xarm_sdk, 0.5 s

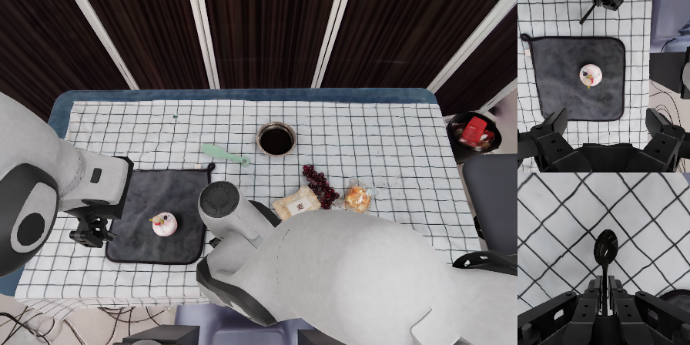R 339 49 57, 1 2 -100, -75 66 0, 8. L 325 252 309, -2 0 -100, -100 1 2, 85. Camera 191 -25 842, 39 1 -92, 3 -100 1
right.set_servo_cartesian([339.5, 49.0, 57.2, 179.8, 1.2, -131.7])
right.set_gripper_position(78)
left.set_servo_cartesian([325.4, 252.3, 308.8, 179.1, 0.1, -90.5])
left.set_gripper_position(849)

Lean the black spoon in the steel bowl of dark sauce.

right.set_servo_cartesian([423.6, 20.8, 134.8, 180.0, 4.3, -131.6])
right.set_gripper_position(1)
